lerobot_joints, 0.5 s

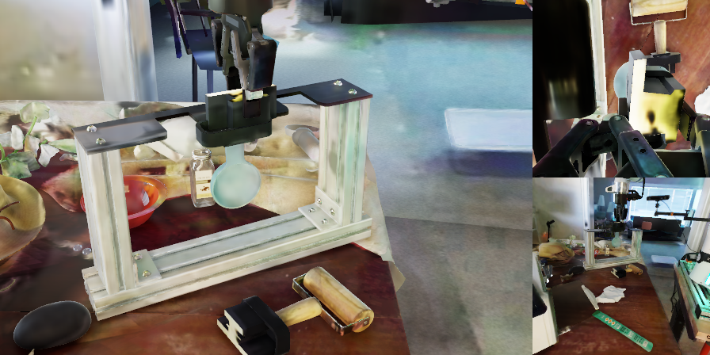R joints -16 1 -2 -127 3 128 -63, 496 -163 316, -2 2 -100, -67 74 3, 47. Camera 252 527 610, 26 -84 -48, -95 -30 0
{"j1.pos": -16.2, "j2.pos": 1.1, "j3.pos": -2.3, "j4.pos": -127.4, "j5.pos": 2.5, "j6.pos": 128.2, "j7.pos": -62.9, "grip.pos": 53}

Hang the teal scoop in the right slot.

{"j1.pos": -20.1, "j2.pos": -3.9, "j3.pos": -6.8, "j4.pos": -133.2, "j5.pos": 1.2, "j6.pos": 130.2, "j7.pos": -72.1, "grip.pos": 8}
